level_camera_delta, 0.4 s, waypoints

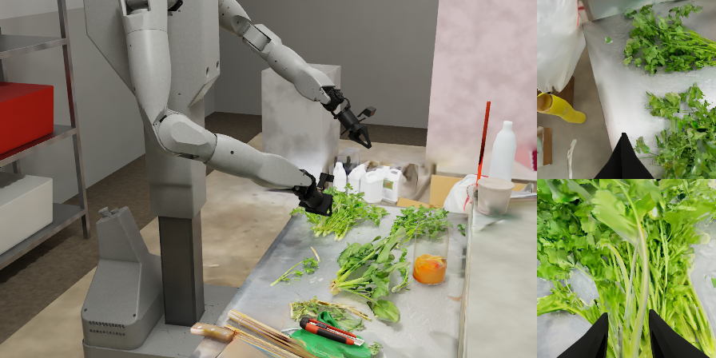R 191 829 1943, 44 71 54, 78 0 -63, 31. L 358 659 2158, 60 70 -39, -55 1 -83, 0. Base. Head -17 66. Camera 893, 0 34 94, 100 0 0

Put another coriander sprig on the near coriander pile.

R505464509500500499501 L500500500500500500500 B500500500
